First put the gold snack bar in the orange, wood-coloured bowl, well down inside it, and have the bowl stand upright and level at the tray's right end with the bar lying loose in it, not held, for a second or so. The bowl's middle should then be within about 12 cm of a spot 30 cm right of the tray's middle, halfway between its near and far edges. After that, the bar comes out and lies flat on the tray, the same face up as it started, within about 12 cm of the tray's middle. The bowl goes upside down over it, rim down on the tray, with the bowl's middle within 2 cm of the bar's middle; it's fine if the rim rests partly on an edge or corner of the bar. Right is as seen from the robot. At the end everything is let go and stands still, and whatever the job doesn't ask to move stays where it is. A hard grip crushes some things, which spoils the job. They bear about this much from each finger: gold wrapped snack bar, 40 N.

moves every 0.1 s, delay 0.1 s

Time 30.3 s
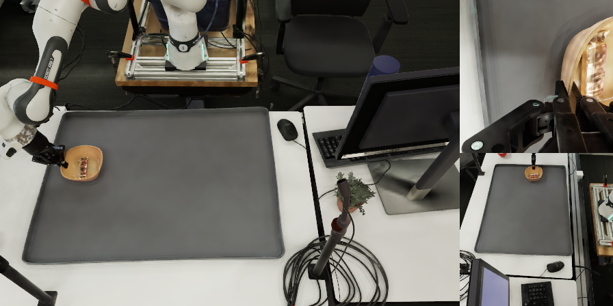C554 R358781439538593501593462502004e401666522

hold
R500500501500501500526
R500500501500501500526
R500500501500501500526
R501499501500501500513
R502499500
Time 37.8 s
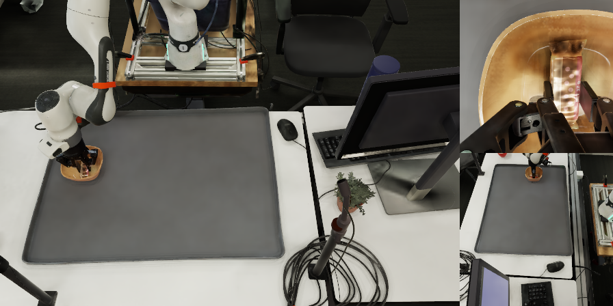C554 R372786440500600500599500512028e420648521

R501454501
R516447502500501499490
R531445503
R554465504500503499490
R571485505500504499490
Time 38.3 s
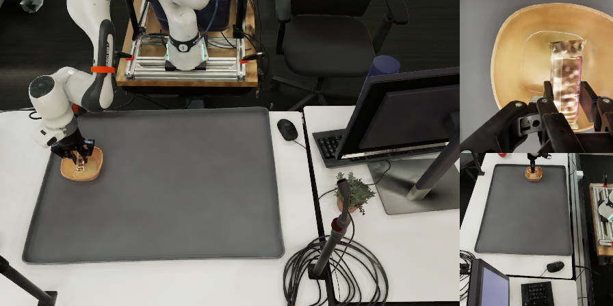C554 R381768439500600500599500510028e426639526

R582503505501504499490
R584512504500504499490
R580515502499504500490
R577513501498504500490
R569513501498504501490
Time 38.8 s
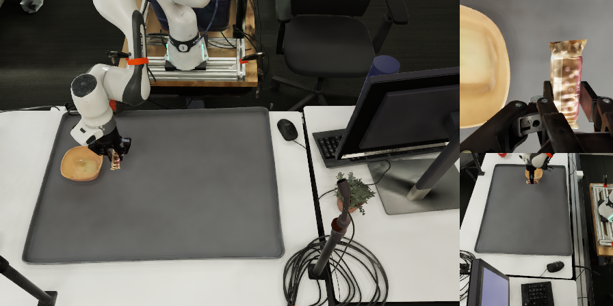C554 R411772440501600502600498505028e436634527

R563512500498504501490
R545519499498503501490
R529526498
R511529497
R500532495
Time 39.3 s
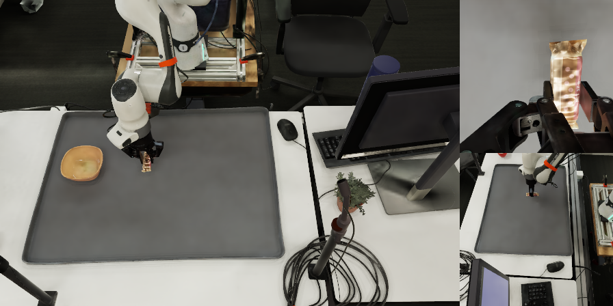C554 R431778442501600502600499502028e442634526

R495530492
R493528490
R494523489
R494519488
R494514487
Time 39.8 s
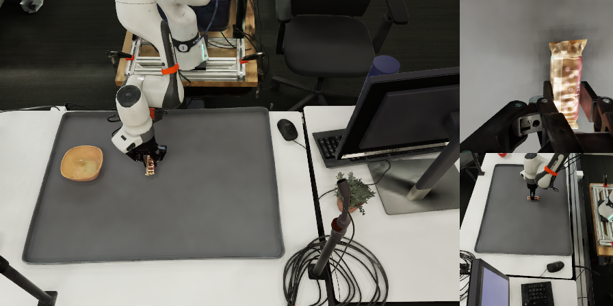C554 R431786443502600502600498501028e442636522

R494510487
R494508486
R494508486
R494508486
R494508487
R495508488
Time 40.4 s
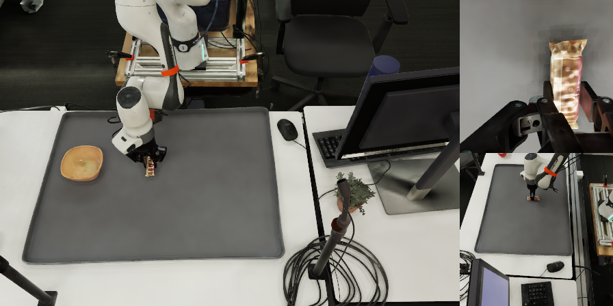C554 R430787442501600501600499501028e441638521

R497507492
R499505495
R500501498
hold
R500497501
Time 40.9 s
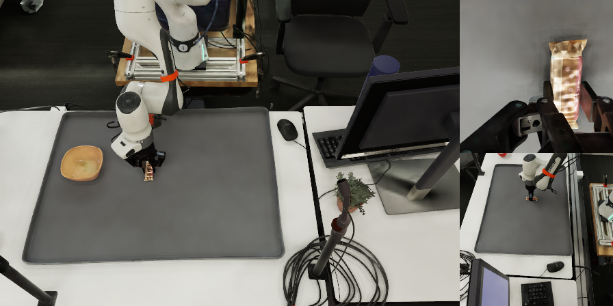C554 R429789440501600500600499502028e441640519

R500497502
R500497502
R500497502
R500497502
R500497502
R500497502
R500497502
R500497502500500500519
R500497502500500500519
R500498503500500500519
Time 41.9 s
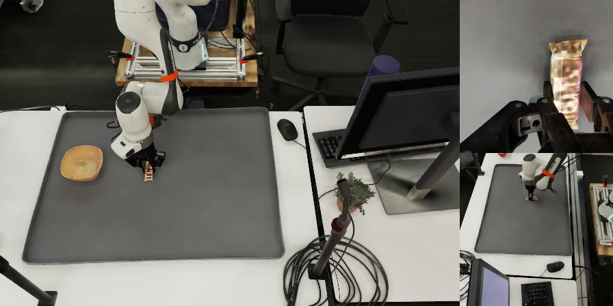C554 R429789439501600500600499502035e441640519

R500499503500500500511
R501500504
R501500504
R501500503
hold
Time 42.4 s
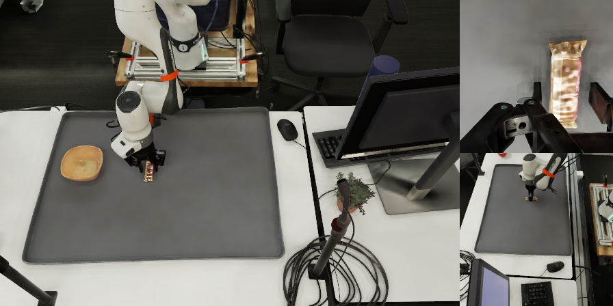C554 R429788440501600500600499502046e441639519

hold
hold
hold
R494484499
R487468499
R476450500
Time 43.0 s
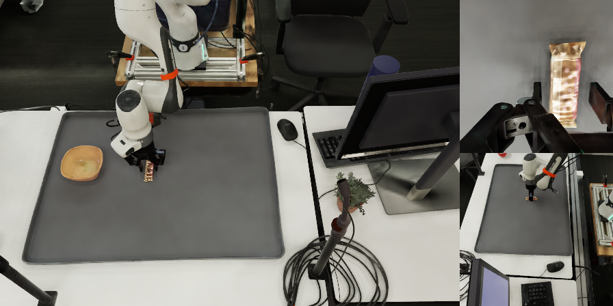C554 R429786439500600499600500501046e441637522

R468438503
R454442504501499496500
R444450504501498492500
R434471502501499487500
R427489498501499484500
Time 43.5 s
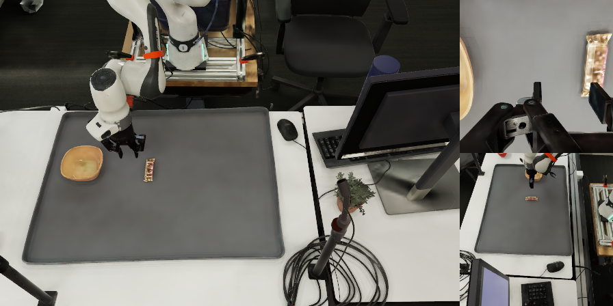C554 R410765442502600500600498501046e438631531

R425502492500499483500
R425510487500499482500
R427516482499499482500
R427518478499499481500
R426518476498500481500
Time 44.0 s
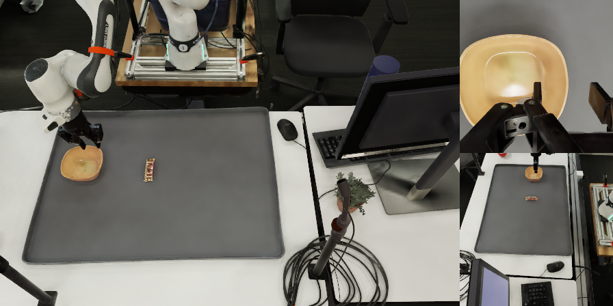C554 R379762446517599503599483499046e424637531

R424517476497500481500
R433521476496499482500
R443525477496499483500
R469535477495499487500
R491542476495498490500
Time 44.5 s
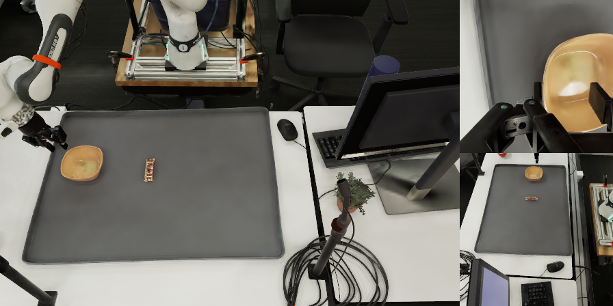C554 R354767446531595504595469497046e408653526

R507541478495498493500
R514534480495498494500
R512526481495499495500
R509521483495499496500
R507518484494499496500
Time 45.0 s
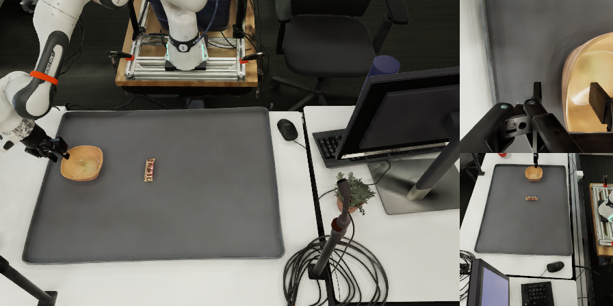C554 R356777444534594505594466498046e404661523

R506517485494500496500
R505515486494500496500
R505513487495500496500
R505512488495500496500
R505511487495500496500
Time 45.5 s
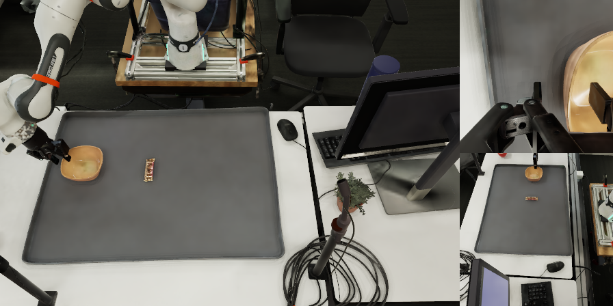C554 R356779444534594504594466498046e404662522

R505511487495500496500
R505511487495500496500
R503510489496499496500
R501507492497499497500
R498503494
R498500496
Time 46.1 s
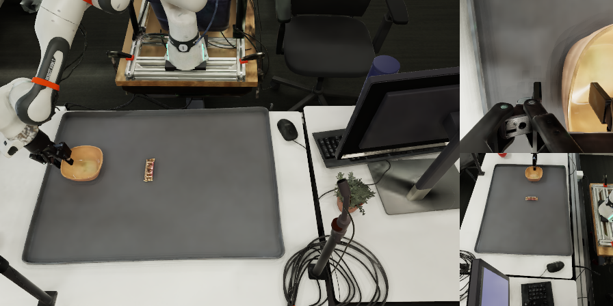C554 R358782441537593501593463500046e403664521

R498497498
R500497500
R501497502
R502498503
R502499504
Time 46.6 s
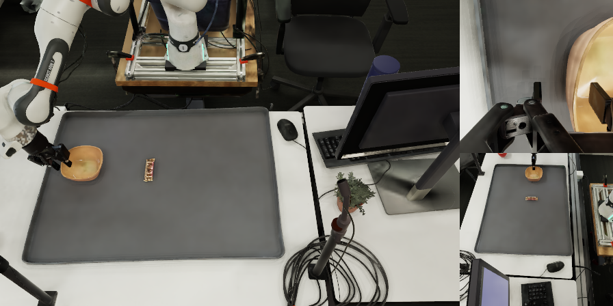C554 R357782440537593500593463500046e403666521

R501499503
R501499502
hold
hold
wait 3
R500499501500500501460
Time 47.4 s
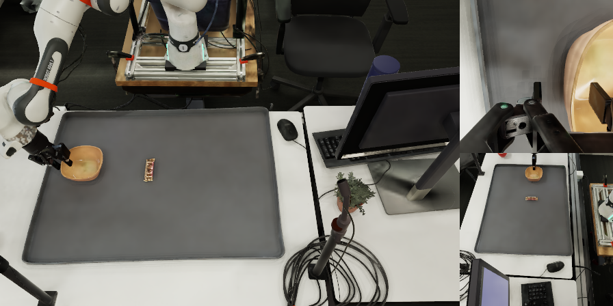C554 R357782441538593500593462500046e403666521

R500499501500500501460
R500499501500500501460
R500499501500500501472
R500499501500500501487
hold
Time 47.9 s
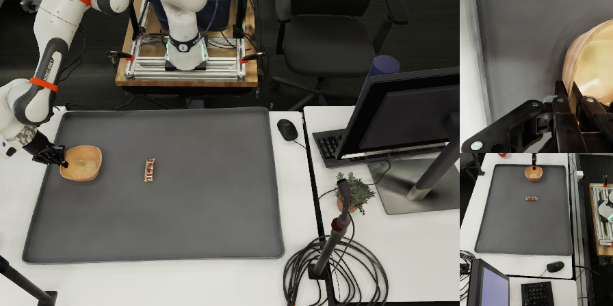C554 R357781440538593500593462500005e403666521

hold
hold
hold
hold
hold
hold
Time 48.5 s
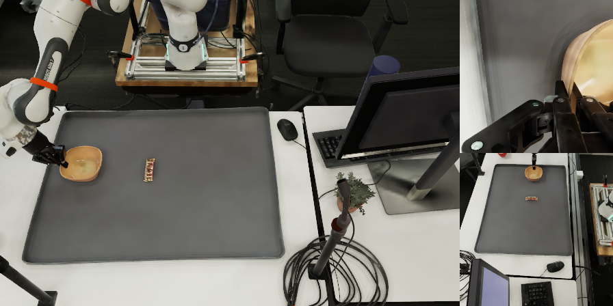C554 R357781440537593500593463500004e403665522

R500487502
R501475501500500502496
R503467501500500509496
R506463501501500517496
R512463503502500524496
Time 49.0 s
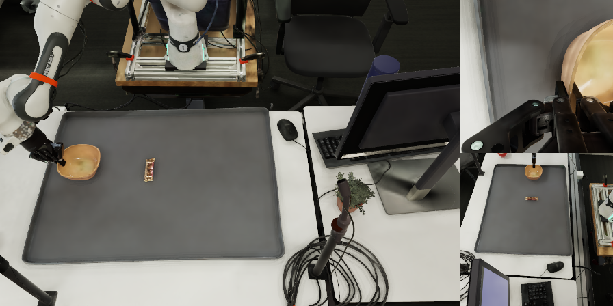C554 R356775439531595497595469501004e407658523

R518464506503500529496
R524467507503500531496
R526470509503500532496
R528474509502501532496
R528477508501501532496
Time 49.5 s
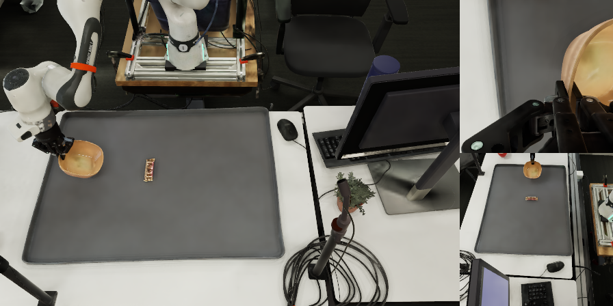C554 R362764439492600499600508501004e425641525

R529479506500500532496
R531479504500500532496
R533480501499500531496
R534479499499500531496
R534479497498500532496
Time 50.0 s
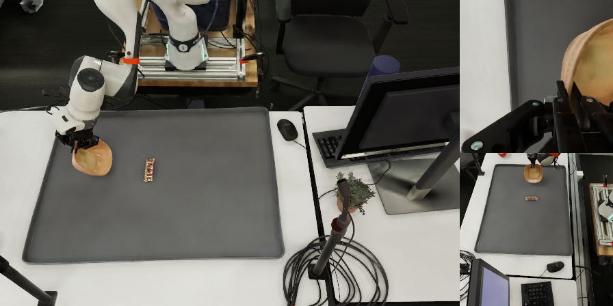C554 R375759441452588500588548502004e444633526

R533478496499500532496
R533477496499500534496
R533475494499500535496
R534475491498500536496
R534477489497499536496
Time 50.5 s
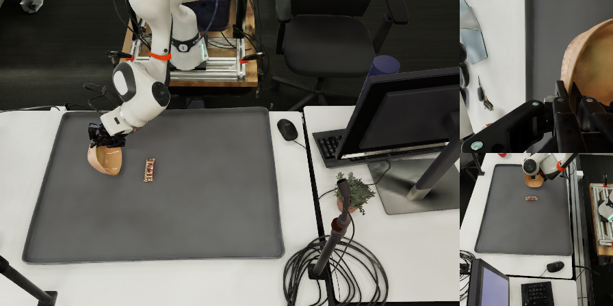C554 R392755443423563501563577503004e461633526

R533481485497499536496
R532485483497498536496
R531488480497498536496
R532490476496497535496
R531493473495497533496
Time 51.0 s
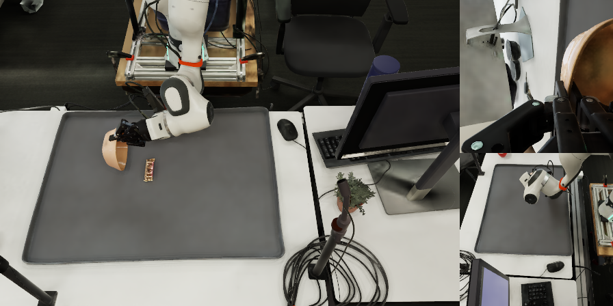C554 R406752447405531502531595504004e477640522

R531497472495496531496
R529501473495497529496
R530505476495497527496
R528507478495498526496
R528509481495498524496
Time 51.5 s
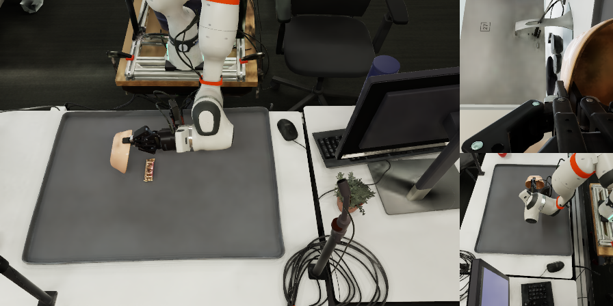C554 R415754444400501498501600505004e490656515

R524508483495499519496
R520507485495500514496
R516506487495500510496
R514505488495500507496
R512502490495500505496
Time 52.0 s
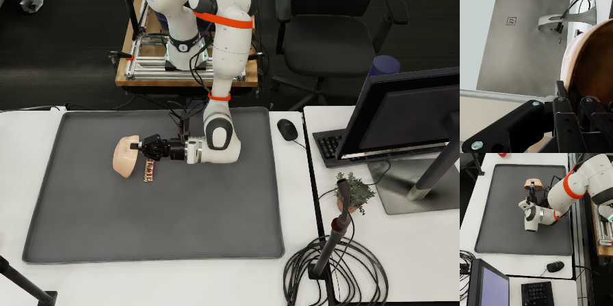C554 R419758442401487497487599505004e497668512

R511500491495500504496
R510498492495500504496
R510498493495500504496
R509498493495500504496
R509498493495500504496
